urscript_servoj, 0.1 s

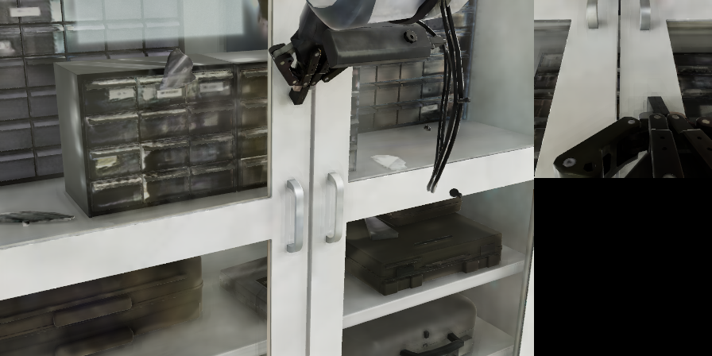R joints -1 15 5 -96 -3 150 2, 786 40 378, 60 2 -80, -5 100 -1, 0. Camera -3 461 545, 86 -41 -31, -43 -90 0
servoj([-0.0246, 0.2699, 0.0835, -1.6798, -0.0486, 2.6117, 0.0308])
rq_move(254)

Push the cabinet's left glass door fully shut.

servoj([-0.0398, 0.1381, 0.0898, -1.8666, -0.0141, 2.6849, 0.0071])
rq_move(138)
